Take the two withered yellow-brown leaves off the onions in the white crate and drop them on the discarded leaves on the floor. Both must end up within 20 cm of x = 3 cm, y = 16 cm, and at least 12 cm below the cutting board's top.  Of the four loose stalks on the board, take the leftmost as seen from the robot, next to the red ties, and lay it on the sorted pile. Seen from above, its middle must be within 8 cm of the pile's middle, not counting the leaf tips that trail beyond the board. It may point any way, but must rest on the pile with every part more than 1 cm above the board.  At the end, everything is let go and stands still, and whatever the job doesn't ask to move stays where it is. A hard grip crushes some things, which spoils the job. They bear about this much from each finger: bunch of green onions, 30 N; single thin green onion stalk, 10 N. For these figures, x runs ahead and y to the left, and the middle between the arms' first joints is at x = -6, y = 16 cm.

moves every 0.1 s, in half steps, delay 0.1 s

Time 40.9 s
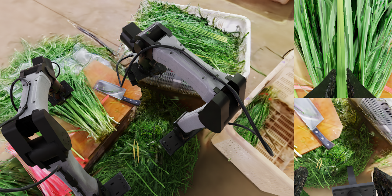C565 R494645339492599514589501546094 L403676329492599509567499574023

hold
L502472499
L505444496
L519404485506500508525
L530370473514500514525
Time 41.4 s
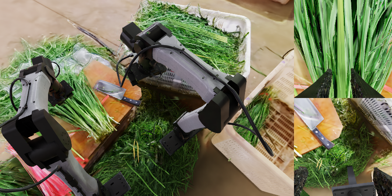C565 R494645339492599514589501546094 L403675330491599509567499574035

L548358454518500519539
L558354444522498524527
L552384443519496521529
L540416450514494517515
L522452467509492511508
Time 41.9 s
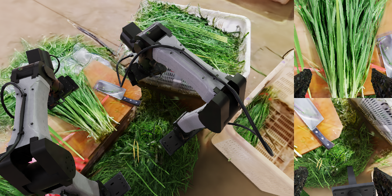C565 R494645339492599514589501546094 L411654324481596521570498571089

L509470480503492507500
L504478486502494503500
L503476488502494503500
L504478489504496502500
L504478489
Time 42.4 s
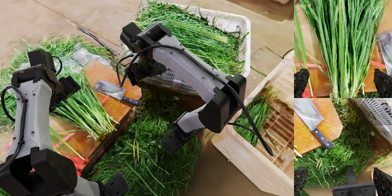C565 R494645339492599514589501546094 L413652321478595521569500572093

L505478491
L504480492
L503490495
L502498496
hold
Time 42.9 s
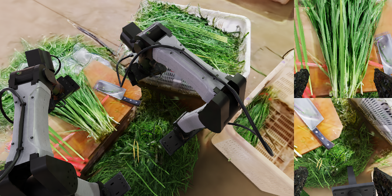C565 R494645339492599514589501546094 L413648321476594524568499574093

hold
hold
hold
hold
hold
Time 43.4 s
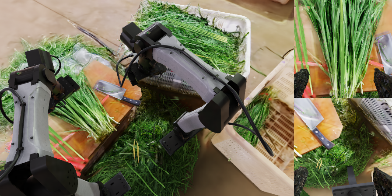C565 R494645339492599514589501546094 L413648320476594523568499574093

hold
hold
hold
hold
hold
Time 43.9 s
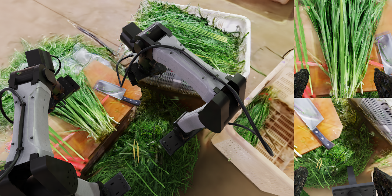C565 R494645339492599514589501546094 L413648320476594523568499574093

hold
hold
hold
hold
hold
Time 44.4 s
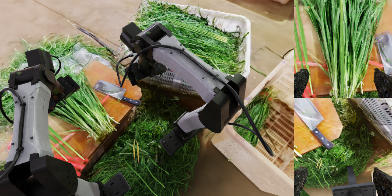C565 R494645339492599514589501546094 L413648320476594523568499574093

done
